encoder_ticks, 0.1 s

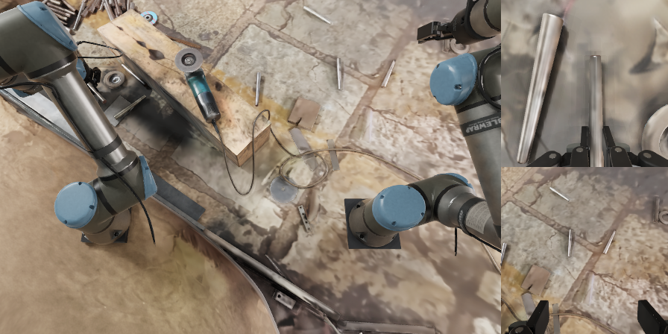R joints -73 -53 -111 -79 83 15, 367 -488 551, 48 0 -88, 0 -100 0, 88. L joints -59 -129 -108 -34 91 -14, 560 610 19, 0 0 -100, 71 -70 0, 15. Camera -222 -30 1213, 36 0 -93, 1 -100 1
1218,1441,781,1148,2991,2220,88,1376,575,819,1659,3078,1885,15

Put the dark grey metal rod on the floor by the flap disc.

1218,1441,781,1148,2991,2220,88,1376,575,819,1659,3078,1885,30
